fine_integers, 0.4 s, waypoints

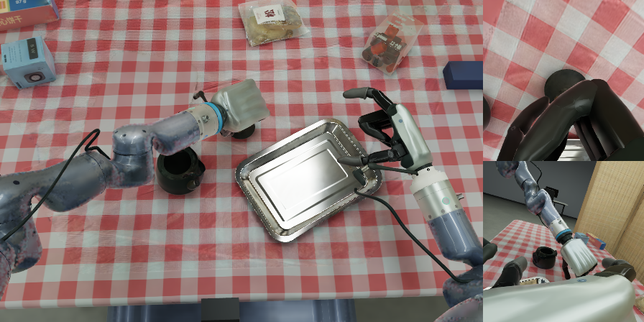R 386 -200 186, 15 99 -6, 95 -13 28, 94, tips 1 76 137, -9 158 143, -16 91 88, -32 91 75, -50 89 66. L 489 -33 23, 0 0 -100, 48 -88 1, 34, tips 9 93 115, 28 123 140, 27 87 81, 43 82 71, 59 85 60. Camera 3 -11 862, 44 -2 -90, -3 -100 1
38562,-20000,18632,-12329,-14063,-14883,9412,141,7582,13742,-884,15823,14275,-1616,9080,8840,-3217,9100,7461,-4986,8881,6613,48875,-3252,2296,30378,7794,50,3446,906,9252,11532,2822,12277,13952,2712,8716,8099,4315,8217,7114,5860,8506,6015

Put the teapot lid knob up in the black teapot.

38564,-19975,18632,-12335,-14080,-14877,9890,145,7619,13724,-892,15755,14293,-1616,9080,8840,-3217,9100,7461,-4986,8881,6613,48825,-3321,1646,30440,7773,58,2372,854,9348,11356,2815,12059,13892,2712,8716,8099,4313,8218,7111,5861,8506,6017
